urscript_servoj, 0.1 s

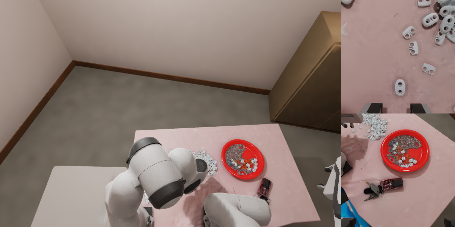R joints -7 -44 -62 -133 -20 102 -56, 113 -625 370, 21 24 -95, 74 -67 0, 78. L joints -67 17 4 -156 -10 173 -52, 189 -105 49, -1 0 -100, 70 -71 -1, 26. Camera -107 20 1199, 57 1 -82, -1 -100 -2
servoj([-0.1251, -0.7715, -1.0819, -2.3265, -0.3573, 1.7753, -0.9830]) # right
rq_move(0) # right
servoj([-1.1633, 0.3028, 0.0648, -2.7243, -0.1812, 3.0212, -0.9161]) # left
rq_move(172) # left

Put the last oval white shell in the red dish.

servoj([-1.1609, 0.3154, 0.0626, -2.7127, -0.1815, 3.0257, -0.9135]) # left
rq_move(168) # left
